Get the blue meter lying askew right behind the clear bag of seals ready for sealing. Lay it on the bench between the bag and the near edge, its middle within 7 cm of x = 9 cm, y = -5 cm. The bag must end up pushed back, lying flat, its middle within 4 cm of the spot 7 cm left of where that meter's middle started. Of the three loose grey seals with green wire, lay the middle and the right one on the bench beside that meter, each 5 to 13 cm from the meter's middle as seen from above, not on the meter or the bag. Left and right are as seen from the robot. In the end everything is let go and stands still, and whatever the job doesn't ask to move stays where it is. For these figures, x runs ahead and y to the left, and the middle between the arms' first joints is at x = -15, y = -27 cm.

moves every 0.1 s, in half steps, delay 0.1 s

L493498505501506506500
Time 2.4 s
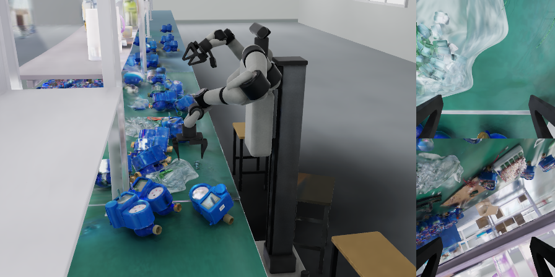C520 R478602783422563491475457413089e569630824 L486679671502600500599498512089e544591622

L483496512502514514500
L472494517503522525500
L471492525505526529500
L471494527507526529500e510476505
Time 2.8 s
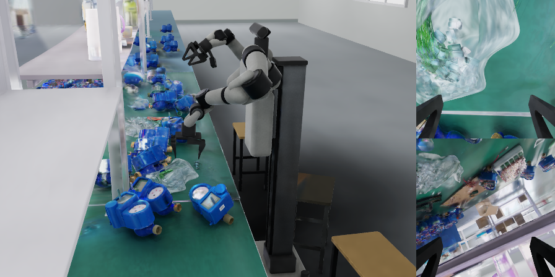C520 R478602783422563491475457413089e569630824 L482678672491600501600509503089e545590622

L471496527507526529500e507474507
L459486522505526531500
L451480525504530535500
L465490524505528531500
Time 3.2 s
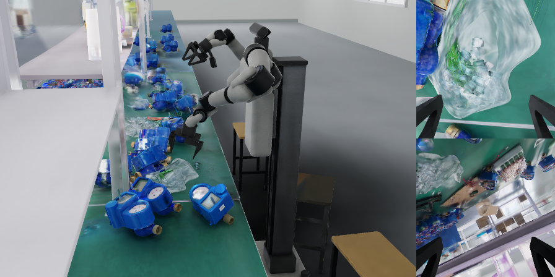C520 R478602783422563491475457413089e569630824 L477677678473596509595528486089e547587623

L468496519505526531500
L469496523507526529500
L471496523507526529500e493494505
L471494523505526529500e489494507
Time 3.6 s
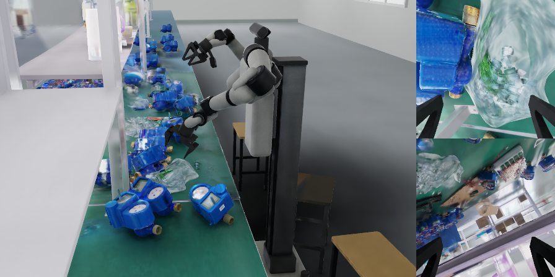C520 R478602783422563491475457413089e569630824 L470676682456588518583548472089e548587623

L463486526505528531500
L460480534505528533500
L471490525505524525500
L480494522504518519500
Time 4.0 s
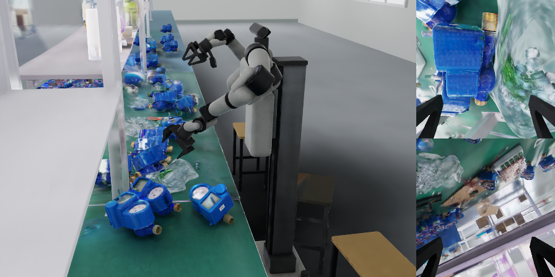C520 R478602783422563491475457413089e569630824 L465675685444578528567563460089e547587623

L482494518504514515500
L484492520504514515500
L486494519503512512500
L490494517503510510500
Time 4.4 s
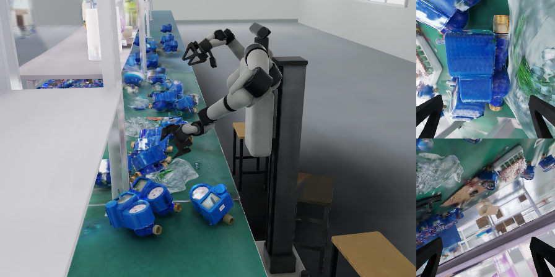C520 R478602783422563491475457413089e569630824 L462674687439572534557570456089e545589623

L490494517503510508500
L488494515503510508500
L489494513501510508500
L492494515501508506500
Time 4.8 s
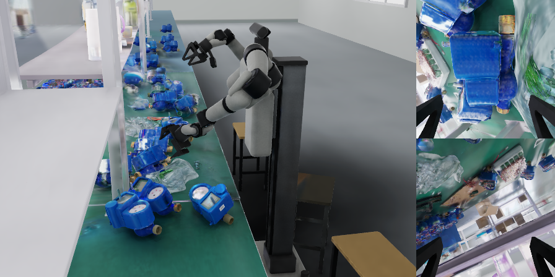C520 R478602783422563491475457413089e569630824 L460674688438568538551572454089e545590623

L495494513503506506500
L495494513504506504500
L497496510
L495494510
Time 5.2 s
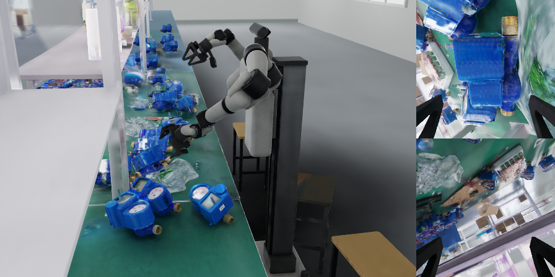C520 R478602783422563491475457413089e569630824 L460674688437567540549574453089e544591623

L497496510
L497496510
L499496506
L500498504
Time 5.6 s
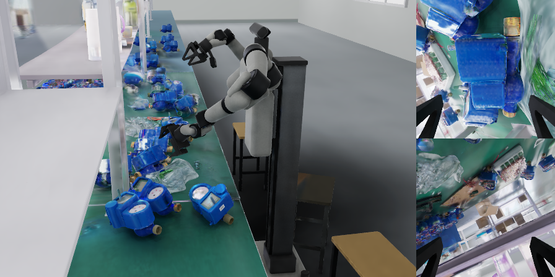C520 R478602783422563491475457413089e569630824 L459674689437566541548574453089e544591623

hold
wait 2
L485510506
L470520513
L464528518
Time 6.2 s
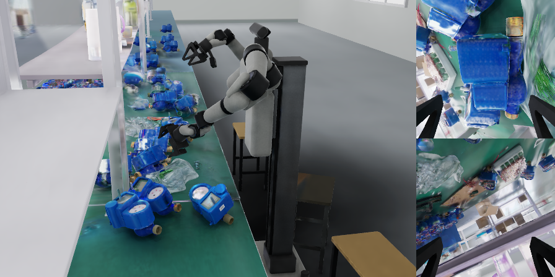C520 R478602783422563491475457413089e569630824 L457674690437566541547575453089e542592624

L468530519500498496500
L472530515
L476528514
L481528512
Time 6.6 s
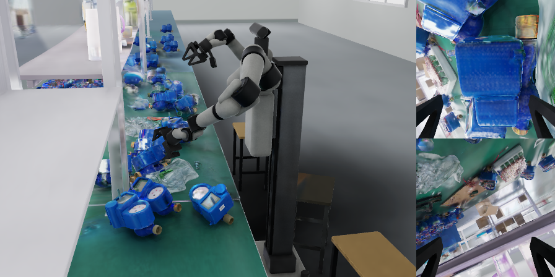C520 R478602783422563491475457413089e569630824 L451679694437565542547575453089e536598626

L481528512
L479526512
L479526510
L483524510
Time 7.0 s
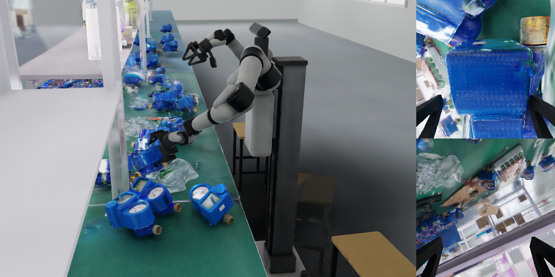C520 R478602783422563491475457413089e569630824 L446684697437566542547575454089e531603628

L485522508
L489516505
L492510499
L496506496498498500460
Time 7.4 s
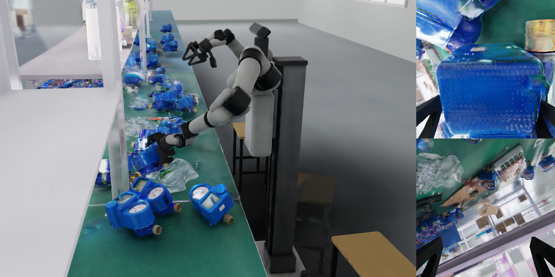C520 R478602783422563491475457413089e569630824 L444687699437566542547575454089e529607629

L498504496496498500460
L500502496498498500460
L498502498498498500460
L498502496498498500460
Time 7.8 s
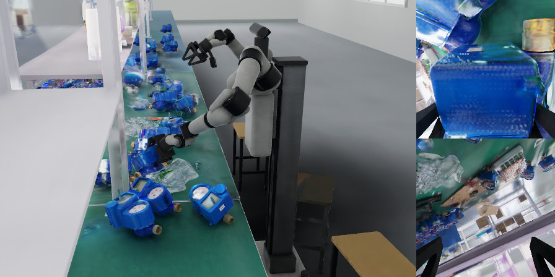C520 R478602783422563491475457413089e569630824 L444687698438566542548575454073e529607629

L498502498498498500460
L500482498
L502464496
L515440494
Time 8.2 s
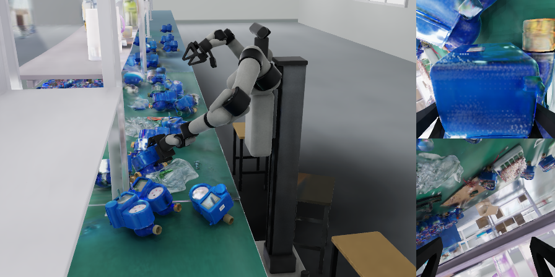C520 R478602783422563491475457413089e569630824 L444687698438567541549574453073e529606629

L517414490
L515394490499500508490
L511386489499500510490
L503420492499500508490
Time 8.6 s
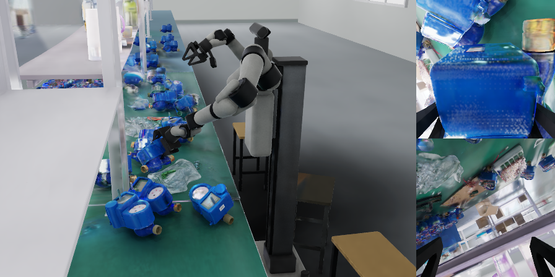C520 R478602783422563491475457413089e569630824 L451676697440569541551572453073e535598626

L492456495499500508490
L490480499
L490480503
L490478503
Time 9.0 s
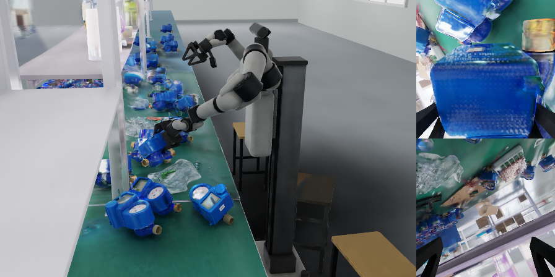C520 R478602783422563491475457413089e569630824 L452671695439569540551572453073e538593625

L490478503501500506490
L490478503
L491480505
L492484503
L494490501
L496496500
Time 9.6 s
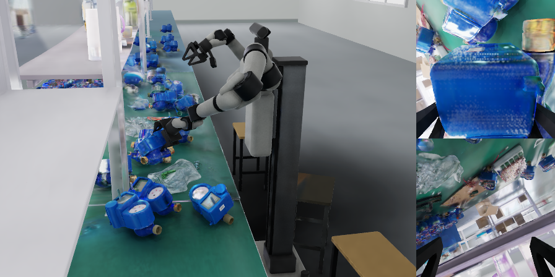C520 R478602783422563491475457413089e569630824 L451669696438567541549574453073e538593625

hold
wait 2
L526494487500496500490
L551490471500490500490
L547498473498492498490
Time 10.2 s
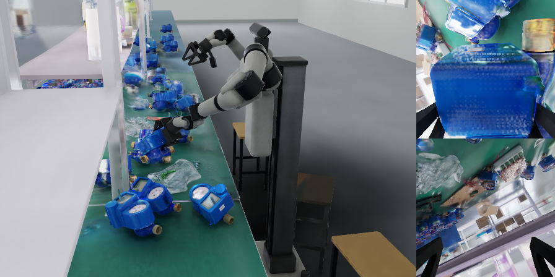C520 R478602783422563491475457413089e569630824 L453667695437566540549575455073e540591625

L548506467496494498490
L552500463496492500490
L571498461498490498490
L549504471498494498490
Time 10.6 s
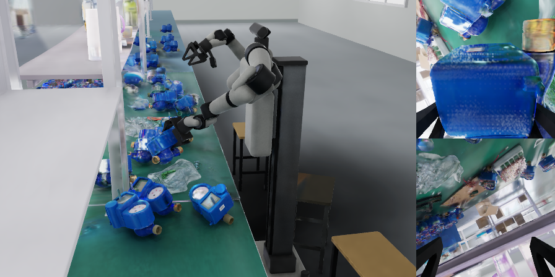C520 R478602783422563491475457413089e569630824 L464666690435567536552574457073e549586623

L546506469498492500490
L554506466498492502490
L574512464498490496490e555464510
L552514469498492496490e535472512
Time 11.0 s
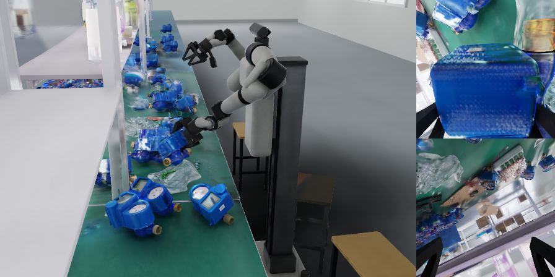C520 R478602783422563491475457413089e569630824 L474666684433567532554574460073e558581623

L540506468498492500490
L544504463498492504490
L571518457498490498490
L558522470499492494490
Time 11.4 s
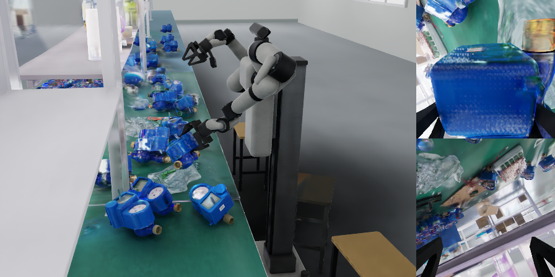C520 R478602783422563491475457413089e569630824 L483667678431566528556574463073e566576625

L551514473498492498490
L559512478500494500490
L576520468500490496490
L554522470499492494490
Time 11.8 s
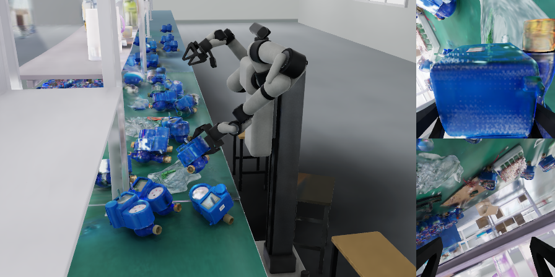C520 R478602783422563491475457413089e569630824 L494669672429567524558574465073e574574628

L547530473500494496490
L555540476500496498490
L567552475501494494490
L551568477499494492490
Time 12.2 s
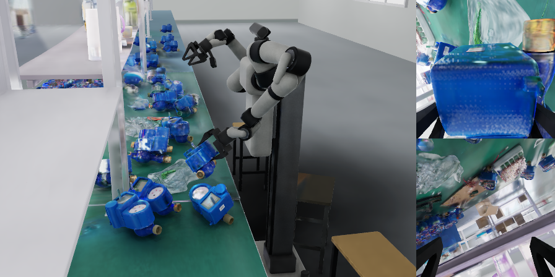C520 R478602783422563491475457413089e569630824 L502673667428566522559574468073e577573629

L530574487
L526562501
L531544507503502494490
L526528501
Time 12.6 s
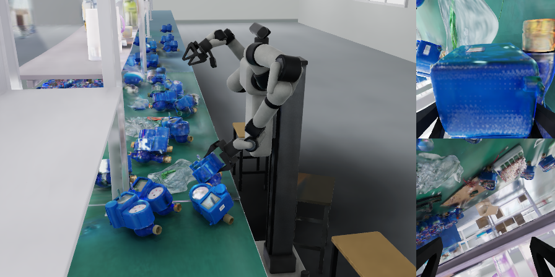C520 R478602783422563491475457413089e569630824 L506683665428567520560574468073e570578625

L525526493
L525522497
L522518500
L520516500500500496518
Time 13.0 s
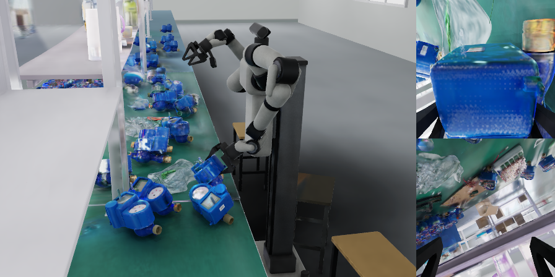C520 R478602783422563491475457413089e569630824 L507685664428567519560574468073e568579625

L520514498501500494518
L520514498501500494517
L524520501501500490500
L528524501501500488500
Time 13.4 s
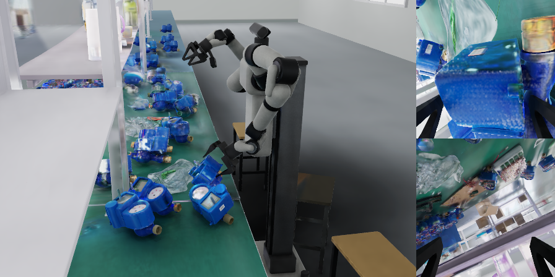C520 R478602783422563491475457413089e569630824 L506684664426565520557575468089e568580625

L524520499499500490500
L520516500499498492500
L529506495
L538498488
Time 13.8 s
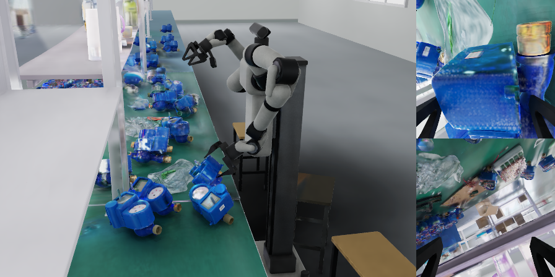C520 R478602783422563491475457413089e569630824 L508685665428566520559574468089e569579625

L551478479499498494500
L557460476497500492500
L539436478495498491500
L516420486495496491500e596416583
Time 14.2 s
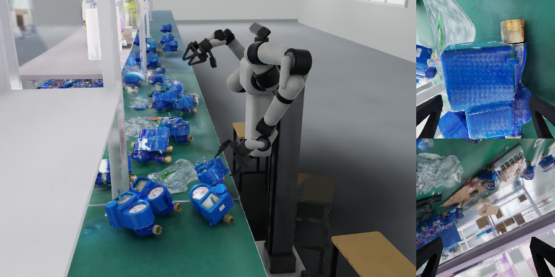C520 R478602783422563491475457413089e569630824 L520681662433572520564569467090e581571631

L492420495495496493500e570432580
L496440502493496487500
L502470500497496492500
L488480497
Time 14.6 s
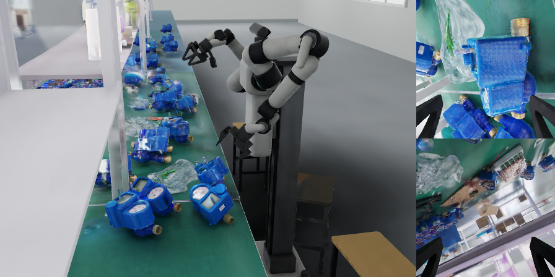C520 R478602783422563491475457413089e569630824 L520668662438576518570564467090e595560645

L496496498
L496498498
L496498498
L498498498
L496498498
L498498498
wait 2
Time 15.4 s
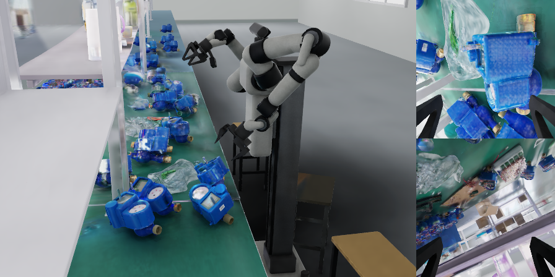C520 R478602783422563491475457413089e569630824 L519667662437576517569564467090e597559646

hold
L489502509503492494460
L480504520505484487460
L466506533510476481460
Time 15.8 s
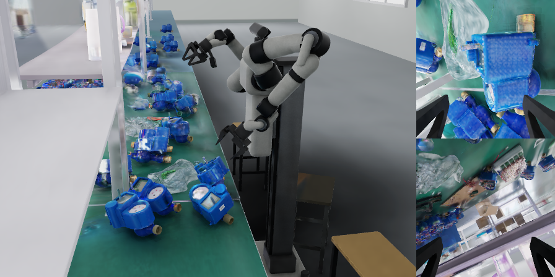C520 R478602783422563491475457413089e569630824 L518668662439578515572563470066e596560645

L459504540512472479480
L457506544513472477500
L453502545512474479500
L457506548513476477500
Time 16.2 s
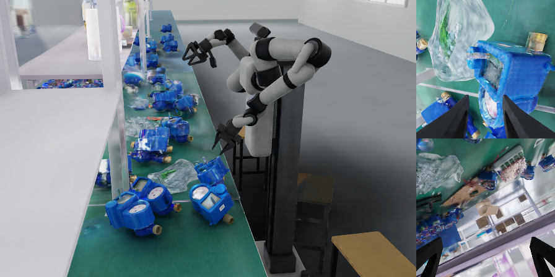C520 R478602783422563491475457413089e569630824 L511669668448585510585552492034e594567639

L462510550515476475500
L464512550513476475500
L465516548513476477500
L472532553515476473500
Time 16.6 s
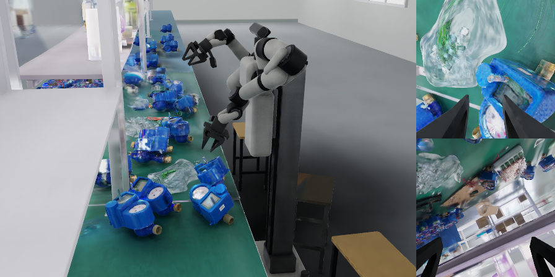C520 R478602783422563491475457413089e569630824 L501670675460591508591539515034e571573628

L468538553515472473500
L472550551513474471500
L474552552513476471500e386558512
L484540536510484481500e424532518
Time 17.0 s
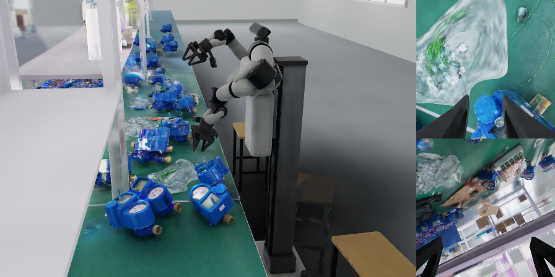C520 R478602783422563491475457413089e569630824 L493677684473596511591521536034e547583625

L478526532505488487500
L480524532507488487500
L479528528505488487500
L500526516503492488500
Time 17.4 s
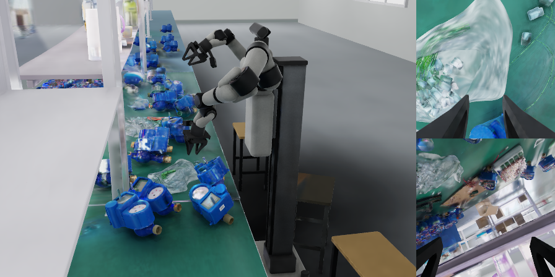C520 R478602783422563491475457413089e569630824 L487681690479597514588513545034e535589627

L496518516503492492500
L497516514503492492500
L495516512503494492500
L501514510503496492500
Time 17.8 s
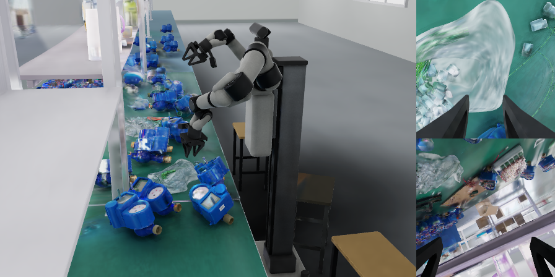C520 R478602783422563491475457413089e569630824 L485685693484598515586506551034e530594629

L501512506501496492500
L503510506501498494500
L501508506501498494500
L501510506501496494500
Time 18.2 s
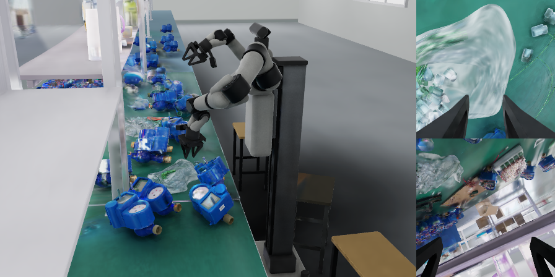C520 R478602783422563491475457413089e569630824 L484687694486598516584503554034e528596630

L499510506501496494500
L506510505e493498505
L506506503e496494504
L506502503
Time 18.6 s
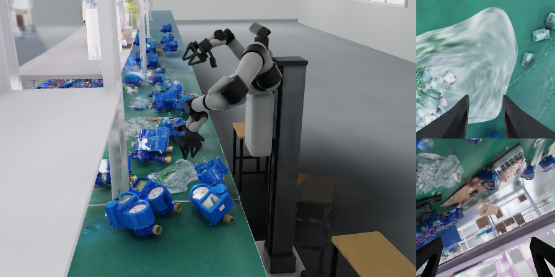C520 R478602783422563491475457413089e569630824 L483688694488598516583501556034e527597631

L506502505
L508502503
L508502503
L508502501
L506502501
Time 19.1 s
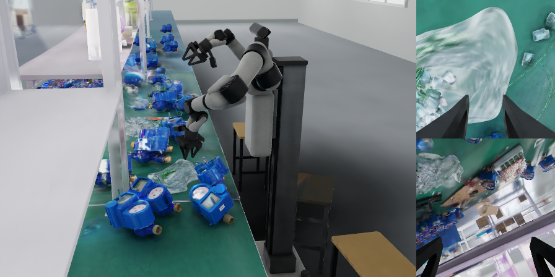C520 R478602783422563491475457413089e569630824 L483688695488598516583501556034e526597631

hold
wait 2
L504528500
L504556500502504500500
L504572498
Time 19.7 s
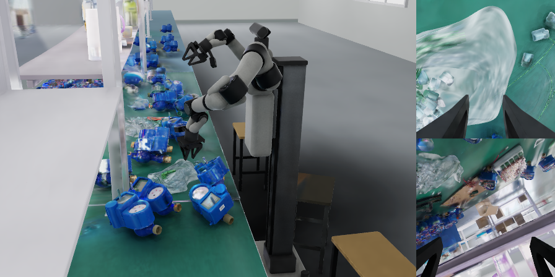C520 R478602783422563491475457413089e569630824 L483691695488598516583501555034e526598631

L508568499
L504554502
L504544502
L502528502500502500485
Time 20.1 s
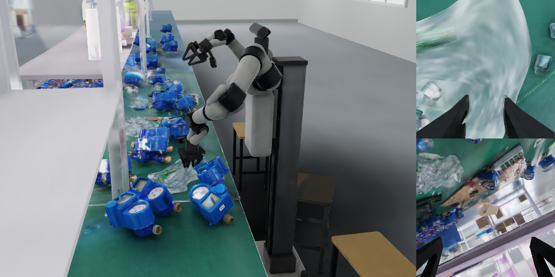C520 R478602783422563491475457413089e569630824 L484702694489598517584501554034e525605632

L502516502500502500485
L500506502500502500472
L500504502500500500482
L500504500500500500494e504510498
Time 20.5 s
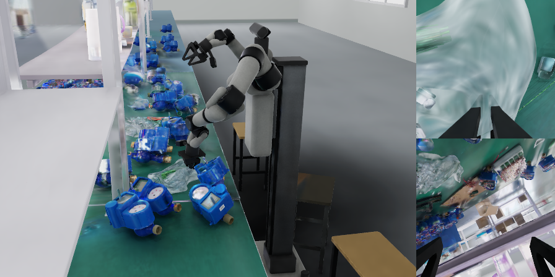C520 R478602783422563491475457413089e569630824 L484705694489598517584500554005e524606633

L498504500
L502506500
L502504500
L490498497500498498496
